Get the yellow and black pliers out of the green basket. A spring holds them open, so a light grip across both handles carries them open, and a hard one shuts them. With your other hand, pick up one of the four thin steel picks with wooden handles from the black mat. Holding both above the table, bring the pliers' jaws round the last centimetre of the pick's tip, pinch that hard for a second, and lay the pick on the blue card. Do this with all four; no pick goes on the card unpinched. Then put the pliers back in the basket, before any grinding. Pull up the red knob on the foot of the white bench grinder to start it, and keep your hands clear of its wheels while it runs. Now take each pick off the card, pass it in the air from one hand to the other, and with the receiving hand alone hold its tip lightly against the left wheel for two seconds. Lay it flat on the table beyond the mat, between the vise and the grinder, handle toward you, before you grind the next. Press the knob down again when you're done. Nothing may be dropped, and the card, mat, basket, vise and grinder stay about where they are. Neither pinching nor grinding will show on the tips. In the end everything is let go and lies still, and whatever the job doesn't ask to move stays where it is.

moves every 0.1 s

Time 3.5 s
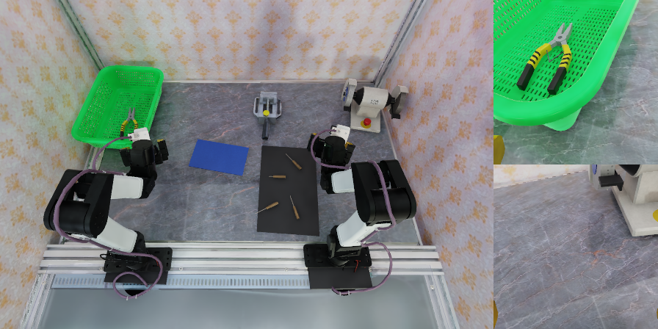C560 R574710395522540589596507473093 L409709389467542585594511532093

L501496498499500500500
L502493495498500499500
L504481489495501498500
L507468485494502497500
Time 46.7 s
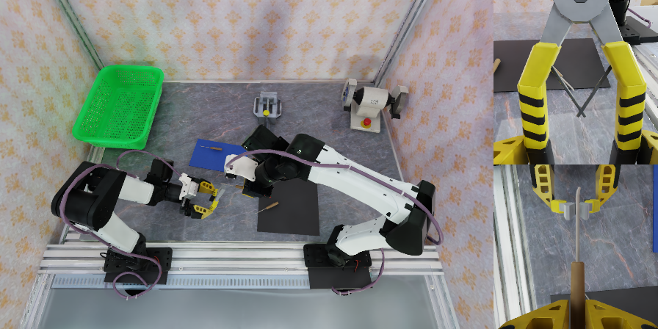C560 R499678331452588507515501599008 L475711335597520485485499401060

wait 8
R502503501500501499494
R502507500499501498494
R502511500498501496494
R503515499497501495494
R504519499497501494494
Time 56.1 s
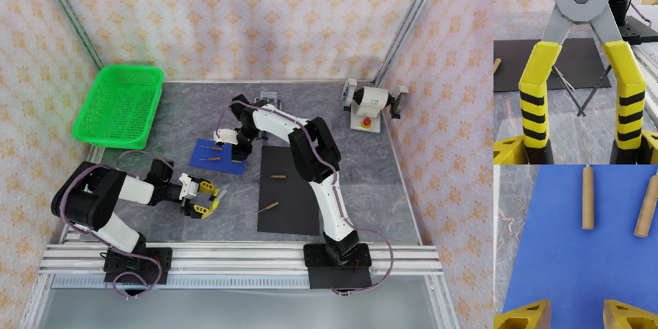C560 R492722384461592494494504600030 L475711335597520485485499401061

R582474487502505502500
R575481477503504502500
R569487469504503503500
R564487470506503503500
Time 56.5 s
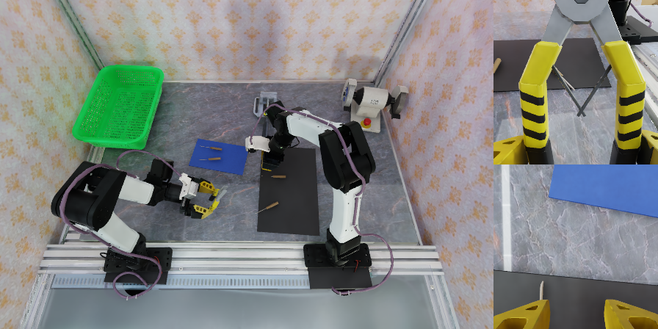C560 R517722374462592492500509600030 L475711335597520485485499401061

R553487478508503504500
R545488482508502503500
R530488490507501503500
R521488494506501502500
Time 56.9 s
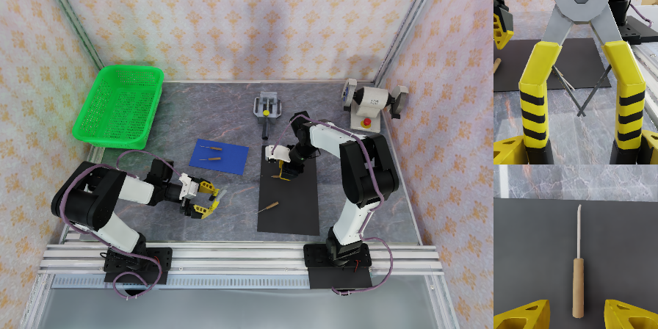C560 R531722367460592496502506600030 L475711335597520485485499401061

R511487499505500502500
R507487500505501502500
R505486501504501502500
R505486500504502501500
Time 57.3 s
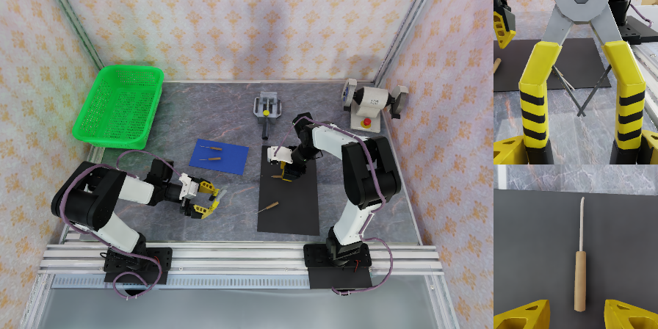C560 R532722366459591497501504600030 L475711335597520485485499401061

R505486501503502501500
R505486501503502501500
R505488501502502501500
R503493498
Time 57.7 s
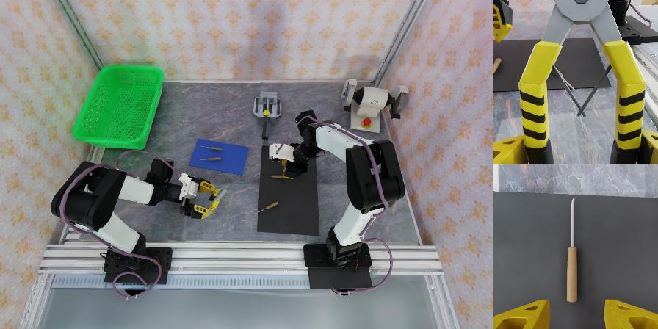C560 R532719368458591501503500600030 L475711335597520485485499401061

R502498496
R501501495
R501501495
R501501496
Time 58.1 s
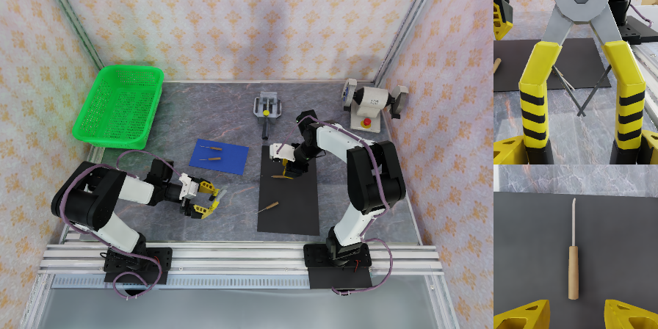C560 R533718367458591501503501600030 L475711335597520485485499401061

R500501498
hold
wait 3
R497506500
R494511500
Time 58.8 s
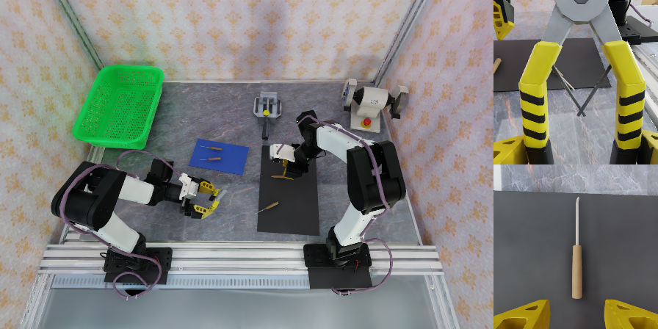C560 R533719366458591500503502600030 L475711335597520485485499401061

R490519500
R486525503
R485527506
R486526509
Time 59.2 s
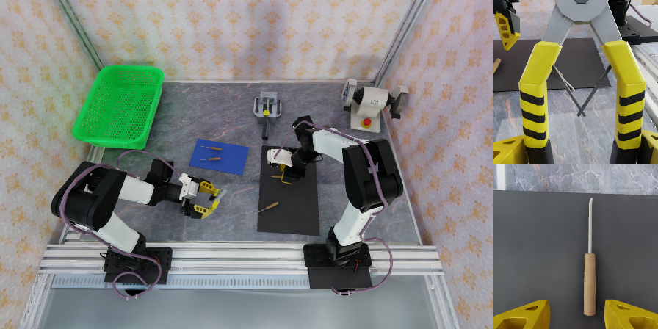C560 R531724365459591498502504600030 L475711335597520485485499401061

R490522509502502500500
R492519509503502500500
R495518506
R497517504
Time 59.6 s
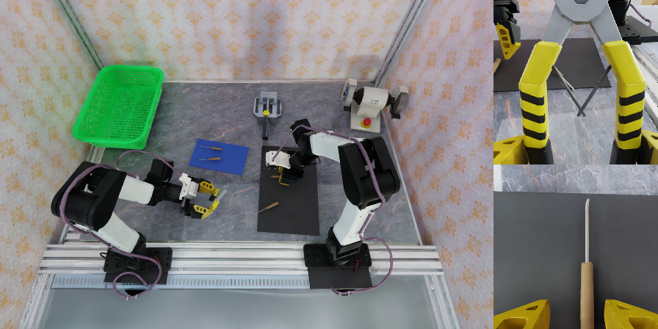C560 R530727365458591499503502600030 L475711335597520485485499401061

R498515504
R497512505
R497510506
R497509505
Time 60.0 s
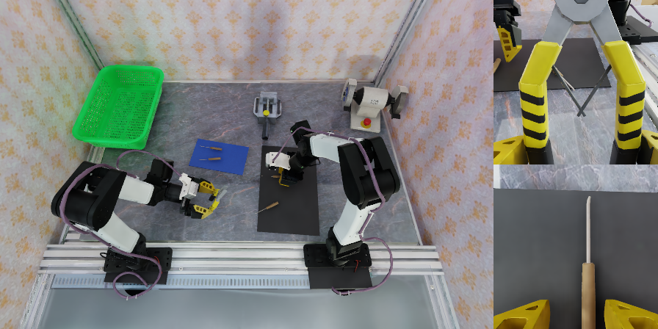C560 R530728365458591500503502600030 L475711335597520485485499401061

R497510504
R497510504
R498508503
R499505502
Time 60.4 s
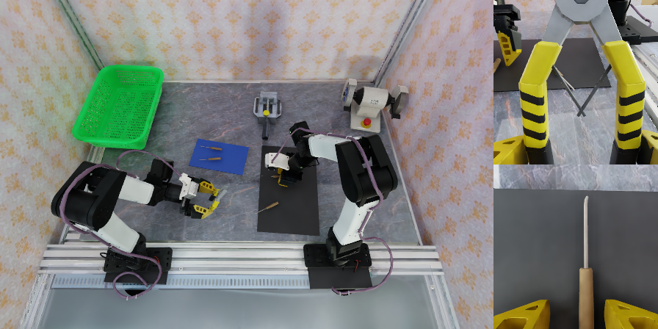C560 R529730366458591500504502600030 L475711335597520485485499401061

R500502502
R500502502
R500502502501500499470
R500502502501500499470
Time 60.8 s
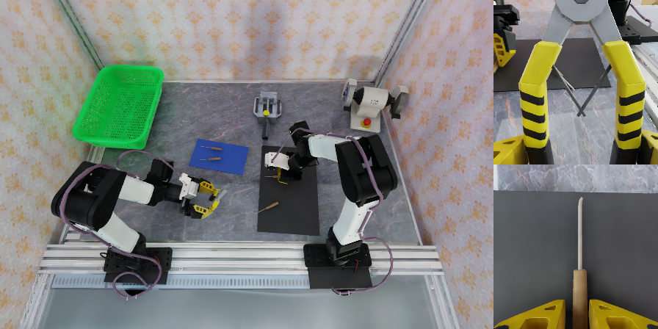C560 R529730366458591500504501600010 L475711335597520485485499401061

R501502500500500499488
R501502500500500499493
R501502500500500499493
R501502500500500499493
R501495500502500500493
R501488500505500500493
R499468496502501501493
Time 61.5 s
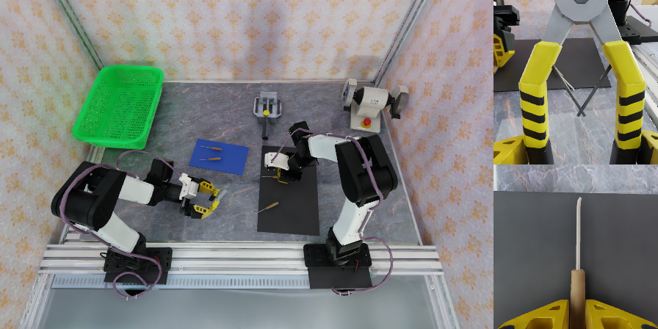C560 R529730366458591501504501600008 L475711335597520485485499401061

R498449492500502501493
R490430477499503502493
R483419464499504503493
R478418448498504504493
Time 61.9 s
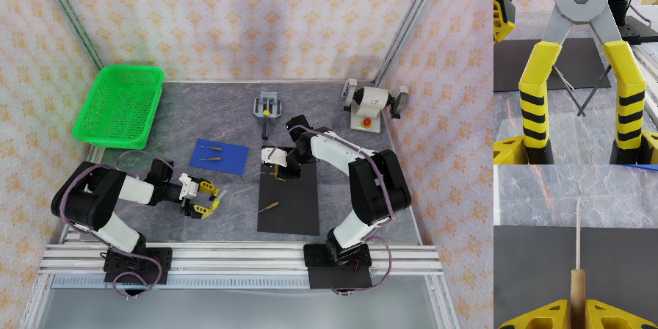C560 R524713360456590504504498600008 L475711335597520485485499401061

R479423441497506503493
R481427440496508502493
R483428441496509502493
R480430445497511502493
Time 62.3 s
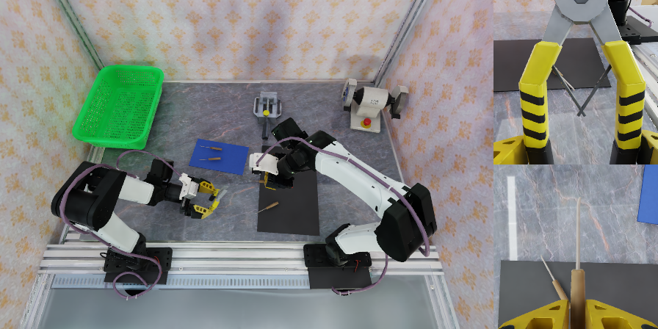C560 R515695344454588503504498600008 L475711335597520485485499401061

R478433448498512502493
R472453466498512502493
R469470484498512502493
R476485501499512501493
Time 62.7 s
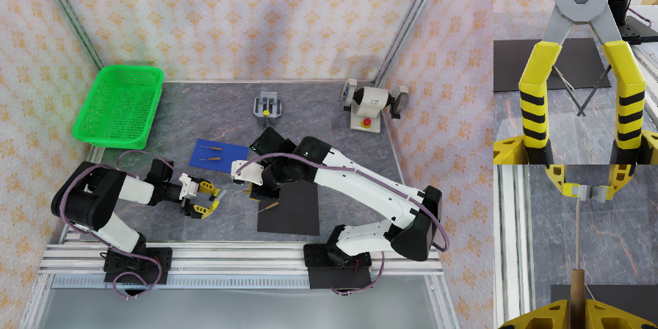C560 R503681329453588503508501600008 L475711335597520485485499401061

R480491508500510501493
R488488509502507503493
R491482508504504506493
R493483508504503506493
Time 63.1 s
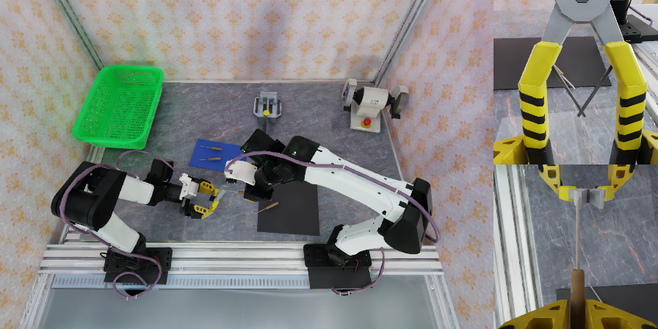C560 R500683329456590502514504599008 L475712335597521486486499401061

R494483508505502506493
R494483508505502505493
R494483508505502505493
R494484506504501505493
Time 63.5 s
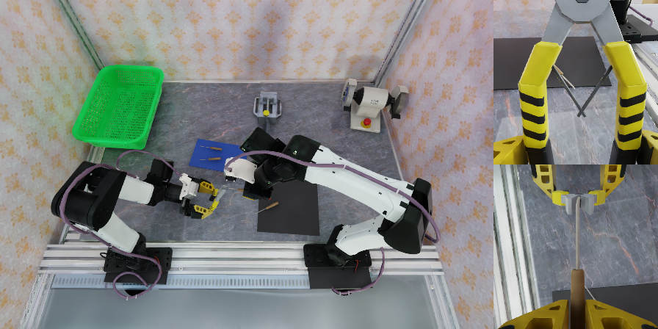C560 R500681331455589506516502599008 L475712335597521486486499401061

R495488504503500504493
R498493501501500503493
R500496500
R501497499
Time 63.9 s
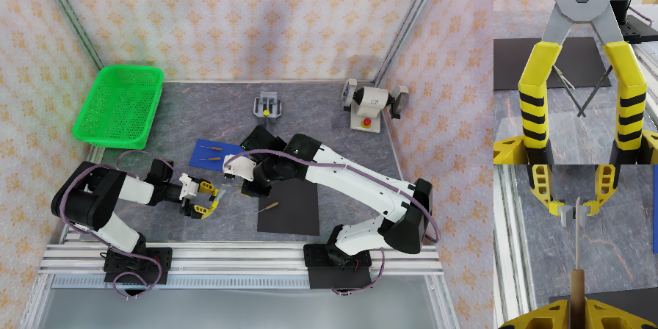C560 R499680332453588507516501599008 L475712335597521485485499401061

R501497499
R501497499
R501497499
R501497499
R501498499
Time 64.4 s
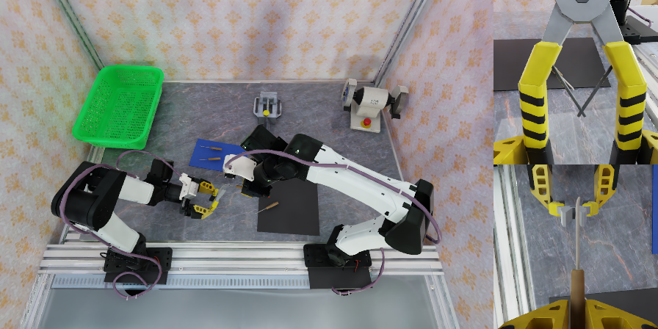C560 R499679332452588507516500599008 L475712335597520485485499401061

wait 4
R500504499499499499493
R500507498499499498493
R500511498498499497493
R501515498497499495493
R501519498496499494493
R502522497496499493493
R502525497495499492493
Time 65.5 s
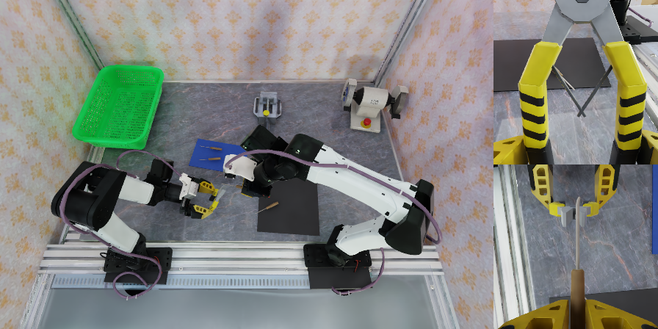C560 R499679332452588507516500599008 L475712335597520485485499401061

R502527497495499492493
R503525496495499492493
R503522496496499493493
R502519497496499494493
